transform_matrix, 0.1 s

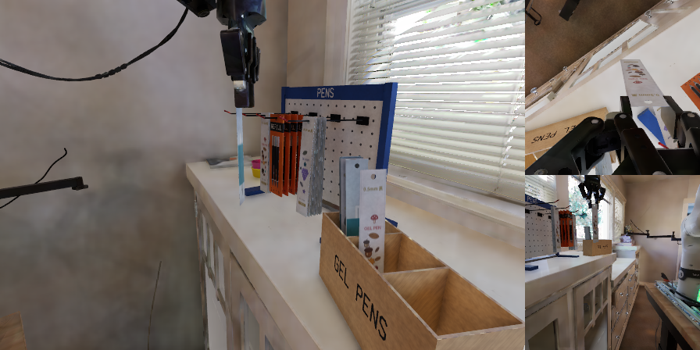R 463 -100 264, -3 -6 -100, 82 57 -6, 33. Camera 163 -463 272, 66 70 -27, 73 -68 0
matrix: -0.577 0.816 -0.033 0.463 0.816 0.575 -0.061 -0.100 -0.031 -0.062 -0.998 0.264; gripper: 0.033

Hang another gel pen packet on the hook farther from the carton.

matrix: -0.751 0.660 0.000 0.476 0.659 0.750 -0.053 -0.057 -0.035 -0.040 -0.999 0.255; gripper: 0.019
